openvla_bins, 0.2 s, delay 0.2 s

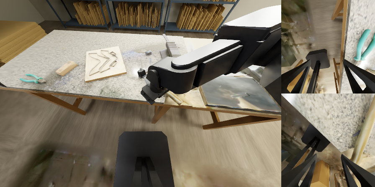R 62 19 373, 0 49 87, 77 -55 31, 63. L -730 -2 388, 1 50 87, 21 -85 49, 89. Base. Camera 406, 0 -50 -87

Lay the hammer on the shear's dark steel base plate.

128 128 128 128 128 128 159 128 128 128 128 128 128 227 136 126 128
